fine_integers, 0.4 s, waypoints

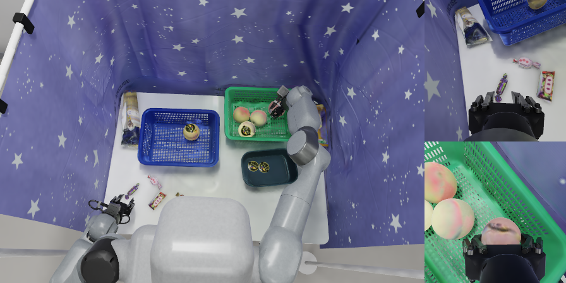R 715 -340 38, 29 12 -95, 79 -58 17, 79. L 239 320 64, 55 -2 -83, -30 -94 -17, 42. Camera 29 -48 1416, 34 1 -94, 5 -100 1
71477,-34028,3765,27262,14182,4894,7905,23913,32024,6431,-28843,5247,-8773,4240

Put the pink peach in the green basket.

71615,-33902,3694,27266,14303,4997,8940,23932,32053,6448,-28832,5261,-8789,4185
